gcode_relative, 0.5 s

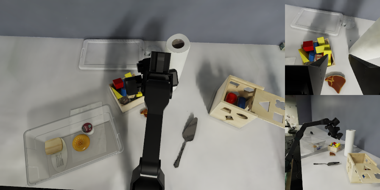R 524 -5 172, 62 16 -76, 26 -97 1, 44. Camera 148 -3 779, 45 2 -89, 4 -100 0

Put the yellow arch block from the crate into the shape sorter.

G91 G1 X7.4 Y23.6 Z-45.3 A6.5 B6.8 C3.2 S44.9
